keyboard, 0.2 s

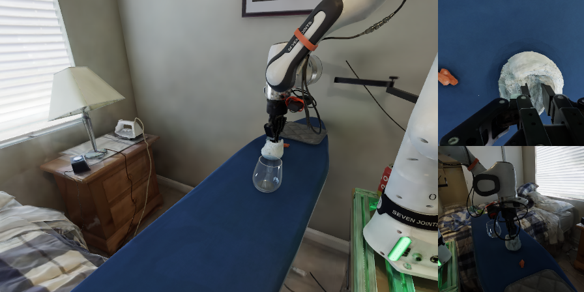R 205 377 805, 0 100 -2, -64 -1 -77, 19. Camera 439, -1 44 90, 100 2 0

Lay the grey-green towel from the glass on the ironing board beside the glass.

> w1
